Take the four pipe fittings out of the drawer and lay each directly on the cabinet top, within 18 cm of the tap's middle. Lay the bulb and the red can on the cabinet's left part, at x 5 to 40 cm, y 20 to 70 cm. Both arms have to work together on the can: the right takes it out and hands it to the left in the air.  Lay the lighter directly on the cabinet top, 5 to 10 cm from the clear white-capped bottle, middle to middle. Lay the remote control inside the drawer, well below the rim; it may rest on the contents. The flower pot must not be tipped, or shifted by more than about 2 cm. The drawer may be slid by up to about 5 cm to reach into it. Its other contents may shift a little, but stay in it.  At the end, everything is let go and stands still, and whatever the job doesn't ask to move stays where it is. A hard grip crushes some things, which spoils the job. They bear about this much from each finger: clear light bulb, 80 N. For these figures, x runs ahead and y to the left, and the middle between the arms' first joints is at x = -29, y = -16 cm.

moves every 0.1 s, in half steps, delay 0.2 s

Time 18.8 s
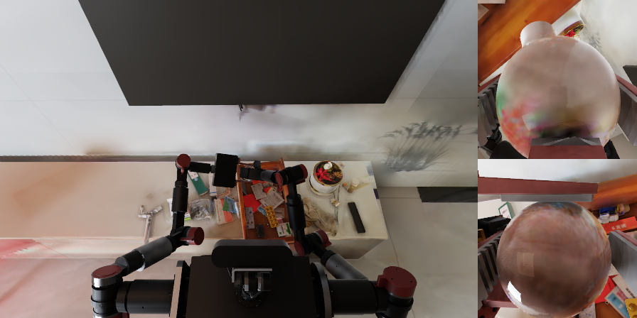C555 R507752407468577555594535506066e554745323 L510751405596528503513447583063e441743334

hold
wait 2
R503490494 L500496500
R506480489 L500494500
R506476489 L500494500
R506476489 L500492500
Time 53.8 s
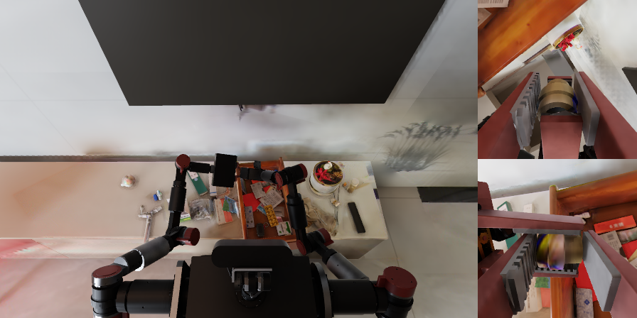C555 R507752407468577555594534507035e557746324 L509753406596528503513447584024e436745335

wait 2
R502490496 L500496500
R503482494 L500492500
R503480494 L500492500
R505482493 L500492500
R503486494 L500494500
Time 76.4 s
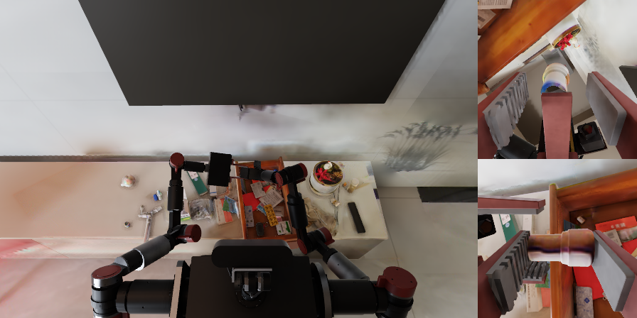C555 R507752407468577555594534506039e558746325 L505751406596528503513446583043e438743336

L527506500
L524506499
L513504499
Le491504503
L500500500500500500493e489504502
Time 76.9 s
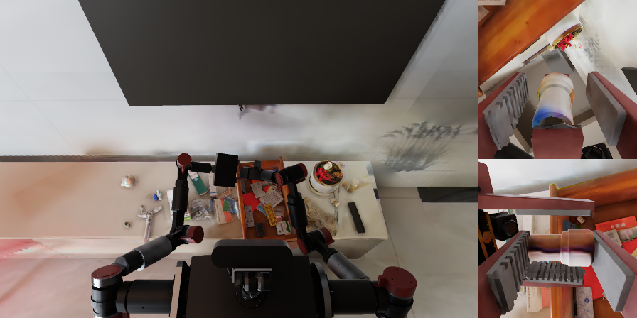C555 R507752407468577555594534506039e558746325 L511753406596528503513447584043e441743335

L499502501500500500493
L499500501500500500486
L500498500500500500486
L500500500500500500486
L500500500500500500486
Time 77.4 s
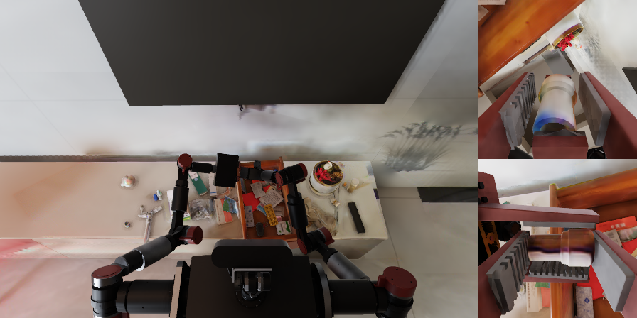C555 R507752407468577555594534506039e558746325 L511753406596528503513447583029e440743335

L500500500500500500486
L500500500500500500486
L500500500500500500493
L500500500500500500493
R500500500500500500514 L500500500500500500493
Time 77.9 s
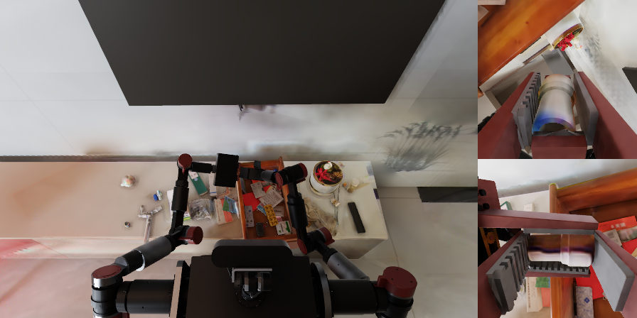C555 R507752407468577555594534506039e558746325 L511753406596528503513447583023e440743335

R500500500500500500514
R500500500500500500508
hold
hold
hold
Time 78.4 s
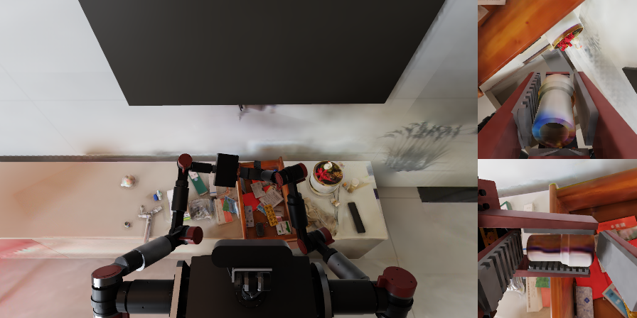C555 R507752407468577555594534506052e558746325 L511753406596528503513447583023e440743335

R502490496 L500496500
R505482493 L500492500
R505480493 L500492500
R505482493 L500492500
R503486494 L500494500
R503484494 L497490500
R503476492 L494486500
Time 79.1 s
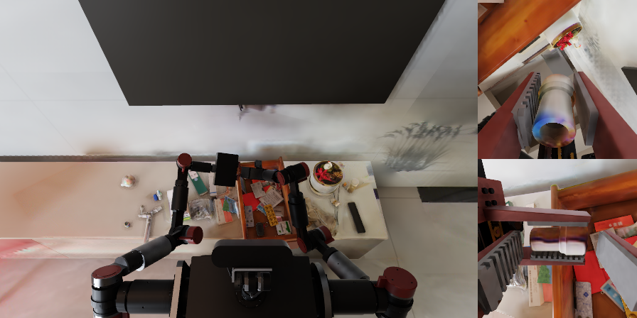C555 R508749405468577555594534506052e557744326 L511752406596528503513447584023e440743335

R503472492e487486501 L494484500
R503480494e489490500 L497488500e487504504
R502480496500500500518 L493486501e486504505
R503476494500500500518 L487482501
R502484496500500500510 L492488500
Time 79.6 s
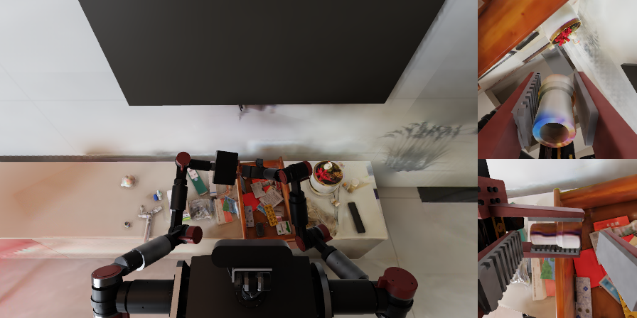C555 R509743403468577555594534506056e555742327 L511748406596528503513447583023e439743336

R500496500 L497496500
hold
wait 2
L477522508498498507490e488502505
L408578528492490529490e457508513
L309636547484480559490e417512522
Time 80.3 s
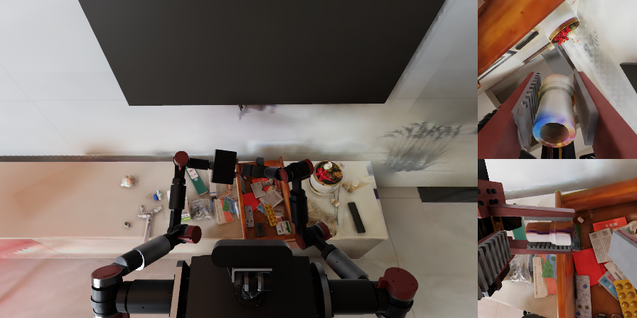C555 R509741403468577555594534507070e555740328 L508747406596529503514447583023e436743337

L211664550474468578490e383510527
L308596528484478548490e426506514
L269580513480470552490e415500511
L145588494466452578490e374494511
L251550491478466553490e411492507
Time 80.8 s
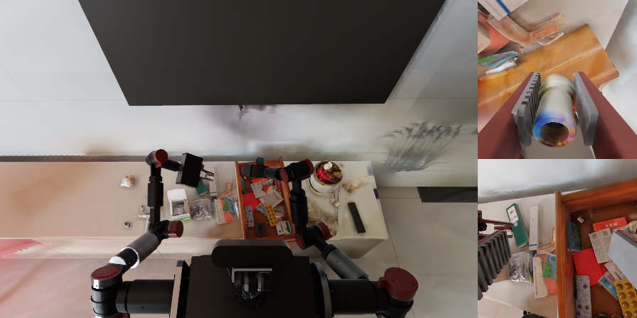C555 R509741403468577555594534507070e555740328 L458776415569571511516470594023e417744341

L268516464480464546490e417490498
L200500435469450558490e394480495
L302492454480466537490e429484497
L367480460488474525490e452486495
L381482457489476524490e458490493
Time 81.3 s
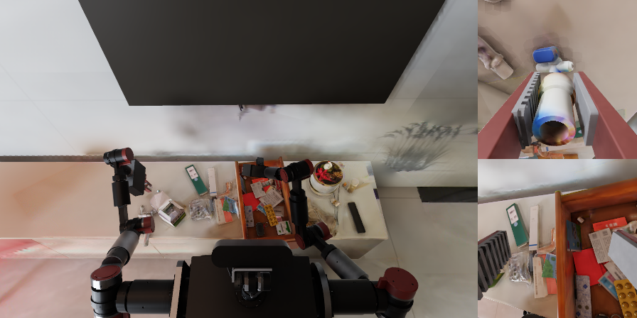C555 R509741403468577555594534507070e555740328 L385785406520598507487496599023e391741341

L434488476494488514490e476494495
L490498495
hold
hold
hold
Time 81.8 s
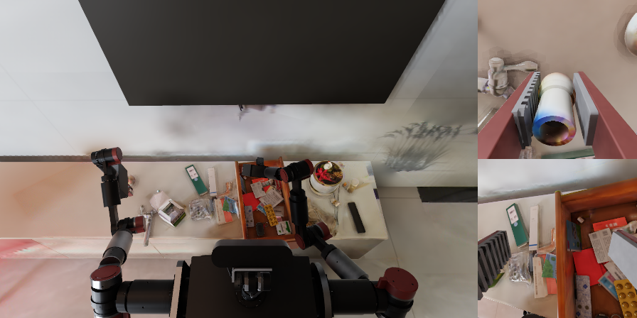C555 R509741403468577555594534507070e555740328 L367782400507600503475499597023e385740340

L500538503e502514490
L500608503e507540472
L500624497e507544466
L502564493e505524482
L500514497
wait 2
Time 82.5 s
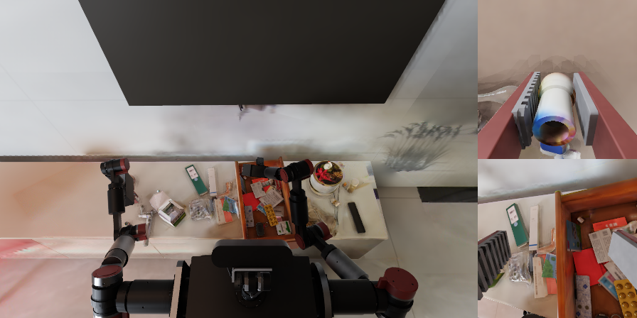C555 R509741403468577555594534507070e555740328 L368801400507600502475500597023e386746336

hold
L499512501
L499524501
L500518500500498500490
L500514500
L500514500
L500508500500500500520
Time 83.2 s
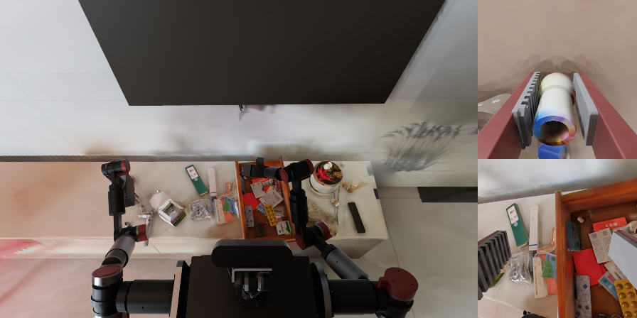C555 R509741403468577555594534507070e555740328 L367804401507600502475499597023e386747335

L500502500500500500520
L500500500500500500513
hold
hold
hold
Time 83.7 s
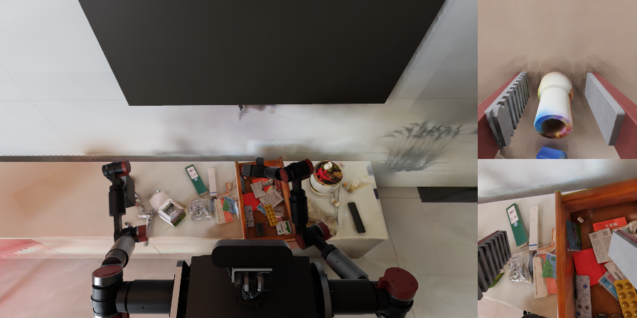C555 R509741403468577555594534507070e555740328 L367805401507600502475499597042e386747335

hold
L500488500
L500476500
L500472500
L500472500
L500472500
L500472500
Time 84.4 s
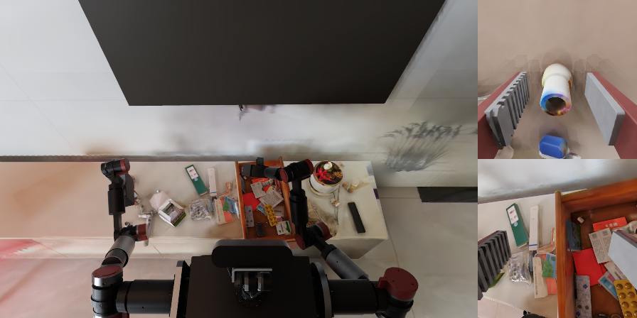C555 R509741403468577555594534507070e555740328 L368801400507600502475500597042e386746336

L500472500
L500478500
L499482501500500500506
L500482500500500500506
L500490500
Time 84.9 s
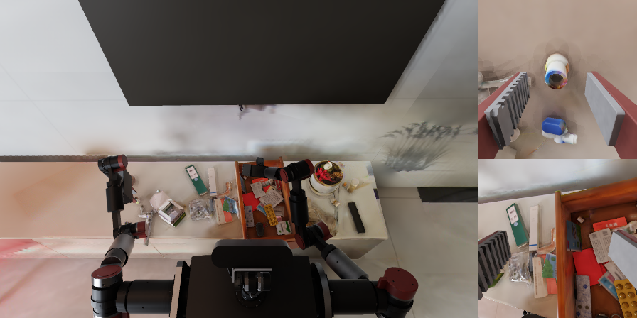C555 R509741403468577555594534507070e555740328 L368795400507600502475500597043e386744337

hold
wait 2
R501502501501500499500e500502500
R503506503502496496500e501500501
R505512506502490490500e503498503
R507520510503486483500e504498504
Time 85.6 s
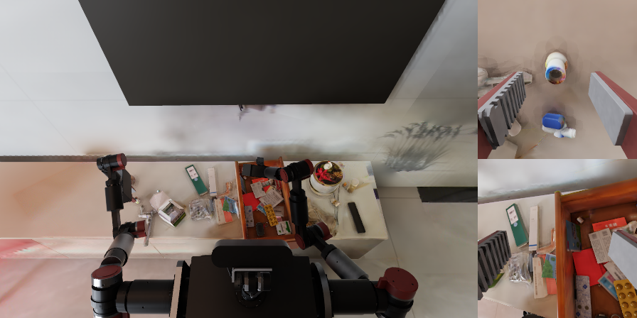C555 R509741403468577555594534507070e555740328 L368793401507600502475499597047e386744338

R508526512502482479500e505498506
R512532513502480476500e505498506
R515536516501476472500e507498507
R519542518501472469500e508498509
R522544518503468468500e510500507
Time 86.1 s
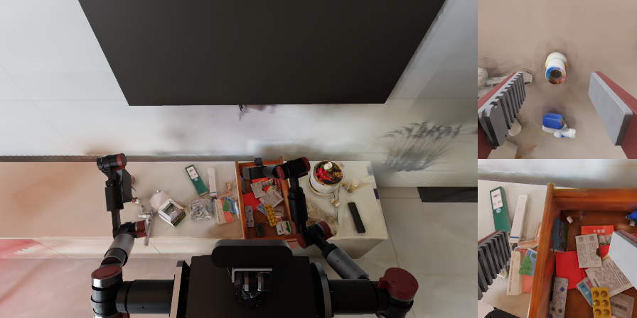C555 R511747405473582551596516524070e556740329 L368793401507600502475499597047e386744338

R525548518500466465500e511498509
R528550518499464463500e510496510
R530550518499462463500e511498509
R533552515497460465500e511498509
R535552514496458463500e512498510
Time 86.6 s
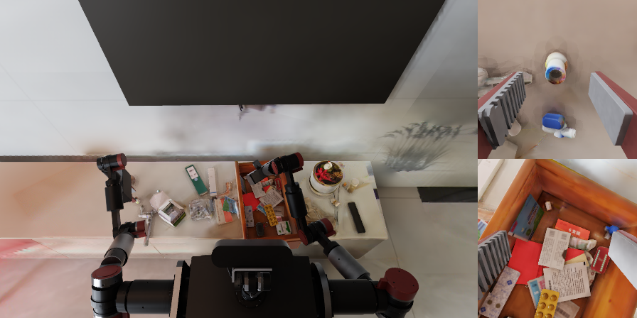C555 R517760410485588545583486554070e558739332 L368793401507600502475499597047e386744338

R539554513493460463500e512496510
R541552511493460466500e511496509
R542550510491458467500e511498509
R542548507490460468500e511496509
R541544506490462471500e511494509
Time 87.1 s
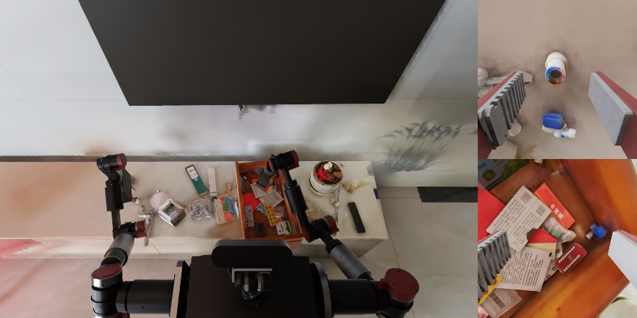C555 R527774413499593537547468582070e561738334 L368793401507600502475499597047e386744338

R541542506488464473500e511496509
R539538504488466475500e508494509
R534532501489470480500e508496506
R531530501489474483500e508496506
R528524501491478484500e505496506
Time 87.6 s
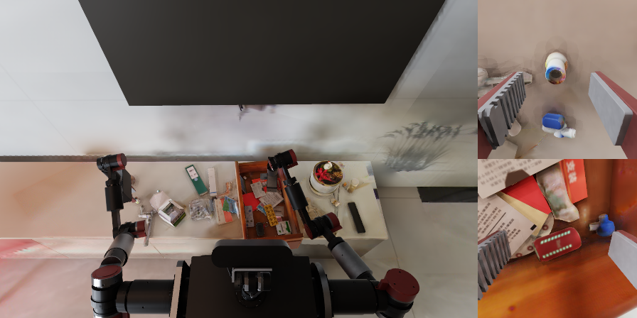C555 R537785414512595529506470595070e564737336 L368793401507600502475499597047e386744338

R523518501492482488500e504498504
R517514501495486491500e503500503
R510508499497494494500e503500500
R504504499e501500501
hold
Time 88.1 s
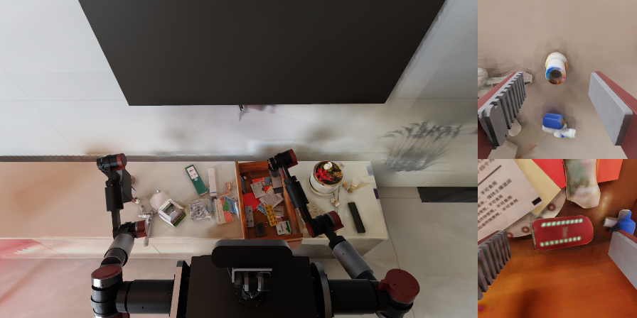C555 R543791414518595525487477597070e565737337 L368793401507600502475499597047e386744338

hold
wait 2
L510488499e507500502
L531456493499494501500e525500509
L554424482500486503500e545498516
L565410473500482503500e555496518
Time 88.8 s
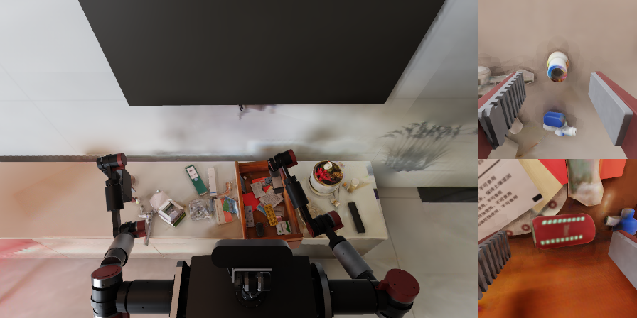C555 R543791414519595525486478597070e565737337 L369790400507600502474500597047e387743338

L558420468499482501500e552492518
L538448476500488500500e533494513
L516480491e514498503
L504496499
hold
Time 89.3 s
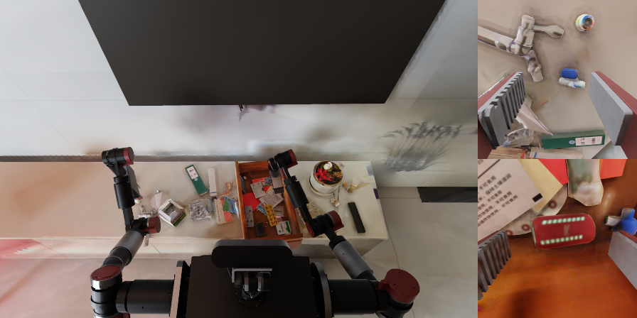C555 R543791414519595525486478597070e565737337 L382772394505600503462499592047e398743342

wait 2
L511504498499496501500e510504499
L544514486495490507500e541516494
L585522471494482511500e580530483
L616522455495472510500e607536471
L632516443498466507500e622534461
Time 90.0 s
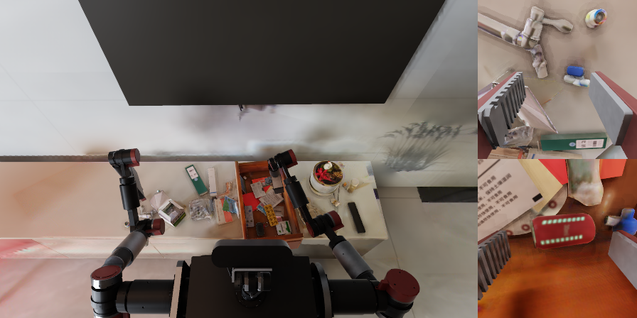C555 R543791414519595525486478597070e565737337 L388774392502600501455500589047e404745341

L634506436500464503500e623524454
L621496437499464499500e612512453
L596492444500470497500e588504459
L558494463502482496500e555502471
L523498484500492497500e522500488
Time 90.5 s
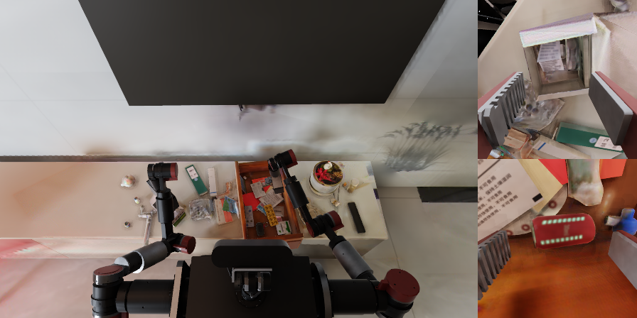C555 R543791414519595525486478597070e565737337 L420776377497600500429499570047e432751331

L504500496
hold
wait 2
L499512501500500500493
L499524501500498500493
L499528499500498500486
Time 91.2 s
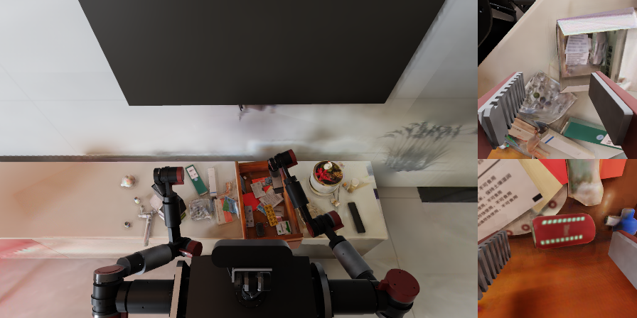C555 R543791414519595525486478597070e565737337 L425775374499600500425499566046e438752328

L499528499500498500488
L499530499500496500493
L499522499
L500522500500500500495
L500526500500500500495
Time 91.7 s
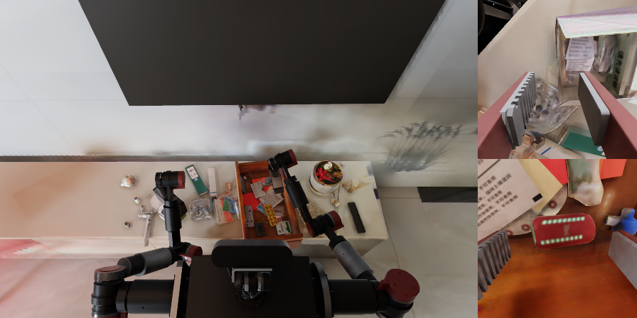C555 R543791414519595525486478597070e565737337 L425782374499600500423499564031e438755324

L500530500
L500526500
L500522500
L500522500
L500520497
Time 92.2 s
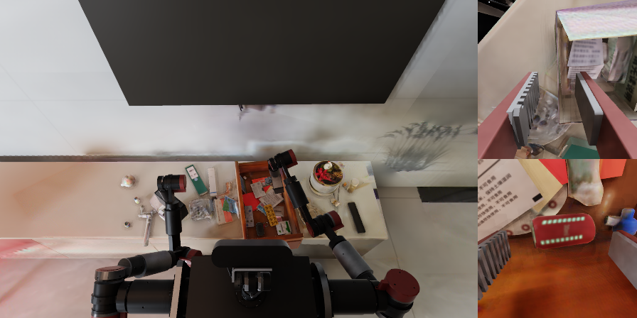C555 R543791414519595525486478597070e565737337 L425789374499600500423499564026e438758320

L500516497
L500508500500500500493
L501502501500500500493
L500500500500500500486
L500500500500500500487
